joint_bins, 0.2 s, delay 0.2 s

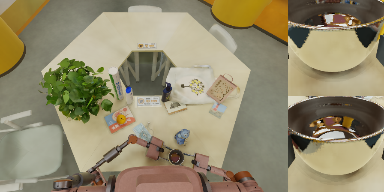R joints 58 -59 -94 -99 113 55 -110, 176 -233 53, 36 89 -30, 93 -38 0, 76. L joints -94 -94 144 -89 -69 61 75, 216 -130 47, -36 -89 -29, -93 38 0, 74. Camera 66 59 1258, 46 -2 -89, -3 -100 1

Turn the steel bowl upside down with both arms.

128 128 128 128 127 127 128 188 128 129 129 128 128 127 128 189
